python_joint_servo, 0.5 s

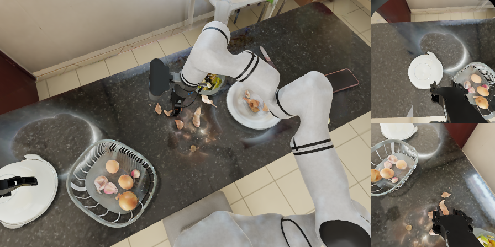R joints 87 77 -113 -52 -94 -94 155, 456 -69 70, 17 24 -96, 92 -38 7, 47. L joints -76 -41 127 42 83 111 -178, 376 403 143, 8 4 -100, -3 -100 -4, 61. Camera 180 11 645, 32 -15 -93, -43 -90 0
right.servo_j([1.510, 1.341, -1.979, -0.915, -1.641, -1.639, 2.698])
right.gripper.move(0.047)
left.servo_j([-1.330, -0.718, 2.218, 0.738, 1.448, 1.946, -3.111])
left.gripper.move(0.061)

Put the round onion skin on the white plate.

right.servo_j([1.494, 1.378, -1.996, -0.915, -1.661, -1.605, 2.701])
right.gripper.move(0.048)
left.gripper.move(0.062)
